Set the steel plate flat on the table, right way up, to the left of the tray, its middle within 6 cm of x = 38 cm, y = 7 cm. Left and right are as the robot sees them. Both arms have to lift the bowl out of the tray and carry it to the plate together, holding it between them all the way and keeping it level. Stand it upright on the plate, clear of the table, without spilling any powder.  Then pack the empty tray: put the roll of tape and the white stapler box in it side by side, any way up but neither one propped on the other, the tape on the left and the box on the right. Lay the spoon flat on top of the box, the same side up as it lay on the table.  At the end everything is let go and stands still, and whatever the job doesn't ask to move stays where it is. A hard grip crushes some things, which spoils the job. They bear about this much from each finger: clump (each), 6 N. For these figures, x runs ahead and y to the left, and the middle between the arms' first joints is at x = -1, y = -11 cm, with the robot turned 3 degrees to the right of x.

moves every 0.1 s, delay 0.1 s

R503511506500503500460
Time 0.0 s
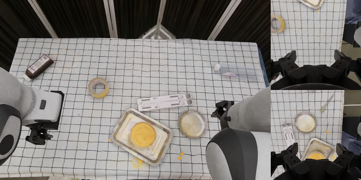C569 R569640268500600500494500400085e562557149 L441642273499600498497498400085e437557156

R506522513500505500460
R512543524500510500460
R517562533499514500468
R521576538498517500478
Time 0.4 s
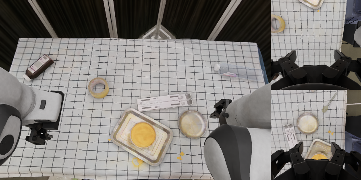C569 R571647273500600502489502401052e562554157 L441642273499600498497498400085e437557156

R523583541498518500488
R523584543498519501500
R523584544498519501500
R523582545498520501500
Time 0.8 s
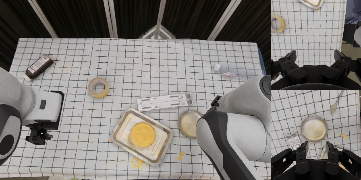C569 R577670284500600502472502404040e564550180 L441642273499600498497498400085e437557156

R522581548498520501500
R520580546498518500500
R518579543498516500500
R513569532498512500500
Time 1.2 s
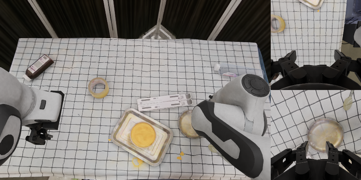C569 R583691295500600501457501410040e568552206 L441642273499600498497498400085e437557156

R509558522499508501500
R505537514500505501500
R503520509501504501500
R501507507501503500500
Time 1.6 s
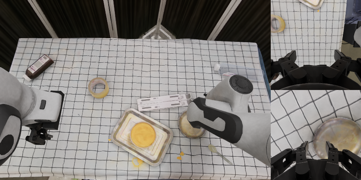C569 R585705299500600499452499412040e570558222 L441642273499600498497498400085e437557156

R501501505
R500501504
R500501502
R500502501
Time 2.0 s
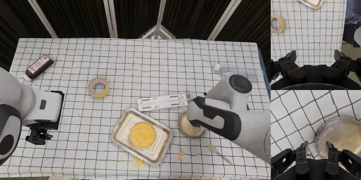C569 R585705300500600500451500413040e570558223 L441642273499600498497498400085e437557156

R500502501
R500502500
R500502500
R500502500
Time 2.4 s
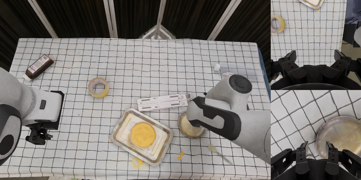C569 R585705300500600500450500413040e570558223 L441642273499600498497498400085e437557156

hold
hold
hold
hold
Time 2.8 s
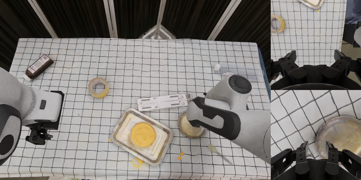C569 R585706300500600500450500413040e571559224 L441642273499600498497498400085e437557156

hold
R499503501
R499506501
R499507501
R499509501
R499510502
R499509502
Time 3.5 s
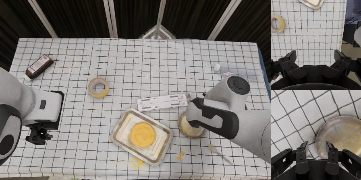C569 R585708300500600500451500413040e571560225 L441642273499600498497498400085e437557156

R499509502
R499509502
R499509502
R500509502
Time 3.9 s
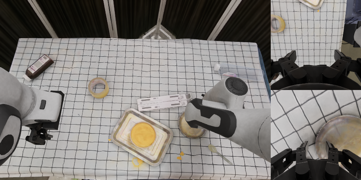C569 R585710301500600500451500413040e571561227 L441642273499600498497498400085e437557156

R500509501
R500509501
R500508501
R500508501
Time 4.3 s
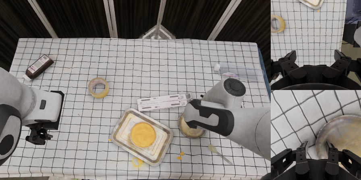C569 R585712301500600500451500413040e571562229 L441642273499600498497498400085e437557156

R500500500
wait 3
R500503500
R500505500
R500505500500500500460
R500505500500500500460
R500505500500500500463
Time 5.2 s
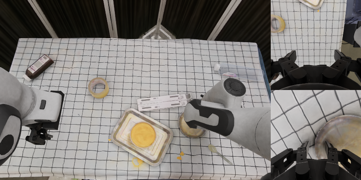C569 R585712301500600500451500413032e571562229 L441642273499600498497498400085e437557156

R500506498500500500473
R500507497499500500482
R500508497499500500483
R500508497499500500483
R500508497
R500508497
R500508497
R500508497
R500502497494500503490
R500496497489500506490
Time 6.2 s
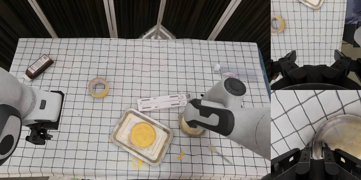C569 R585712301500600501450501413017e572562229 L441642273499600498497498400085e437557156

R500489498483500509490
R501483500480498511485
R500479502479498512488
R500477503479497513490
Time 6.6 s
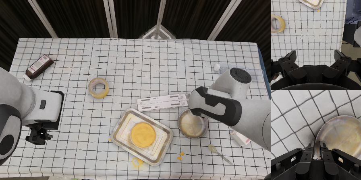C569 R585709300493599486449484416009e573562229 L441642273499600498497498400085e437557156

R500475504479497514491
R500473505479497514493
R500461505482497512493
R500450505485497511494
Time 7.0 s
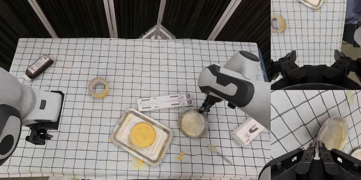C569 R585702300481592467452462421006e576565232 L441642273499600498497498400085e437557156

R489435506490498508495
R479423508494499506496
R453437512497500503496
R432452514498502502496
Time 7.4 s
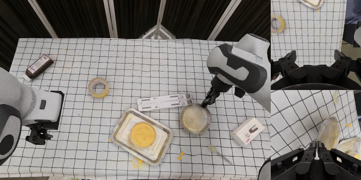C569 R583688304475587458455451425004e576566233 L441642273499600498497498400085e437557156

R416470514498504500496
R409482514497504500496
R410487512497504499496
R413490515498505499496
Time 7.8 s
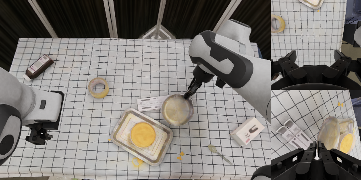C569 R555680311472587459453450427004e570565233 L441642273499600498497498400085e437557156

R415493513498506499496
R415495510499506499496
R414496502499506499496
R413496496500506499496
